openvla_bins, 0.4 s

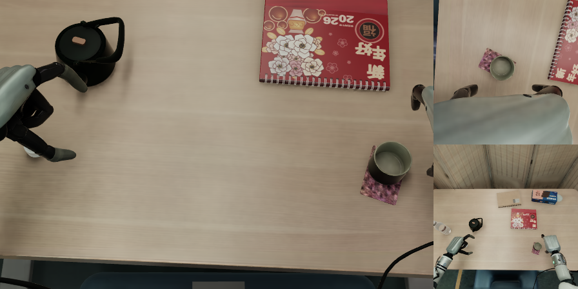R 285 -10 817, -21 31 93, -12 -95 29, 85, tips -17 72 139, -23 144 146, -29 68 88, -42 76 75, -56 79 64. L -185 -32 775, 72 24 65, 10 -96 25, 79, tips -12 75 137, 0 143 148, 13 72 90, 29 79 81, 45 83 69. Camera 847, 1 -42 -91

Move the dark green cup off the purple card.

114 134 151 106 150 123 201 128 128 128 128 128 128 128 128 128 128 128 128 128 128 128 198 132 155 99 161 153 164 128 131 126 128 125 128 128 128 128 128 128 128 128 128 128
